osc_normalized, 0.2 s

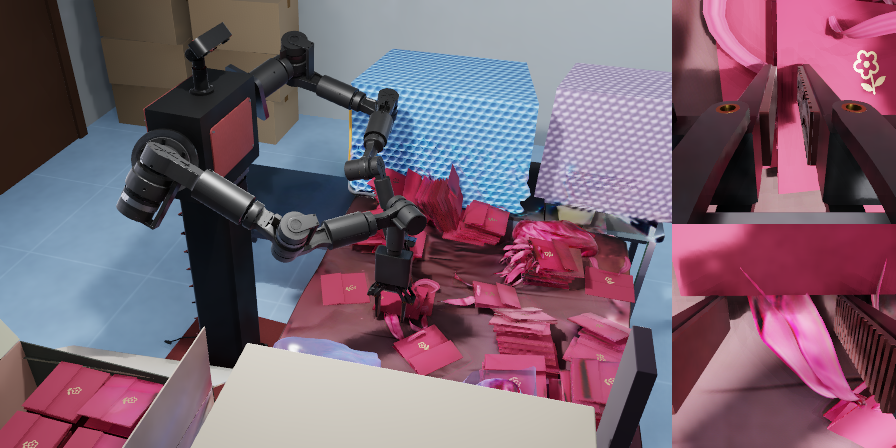R 532 -120 22, 0 -2 -100, 100 2 0, 63. L 544 24 40, 35 -17 -92, 1 -98 19, 13. Camera 866 -1473 1280, -28 77 -56, 94 34 0

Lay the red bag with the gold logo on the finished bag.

[0.021, 0.033, -0.003, -0.003, -0.001, 0.016, -0.49, 0.010, 0.034, -0.002, 0.001, 0.002, 0.023, 0.73]
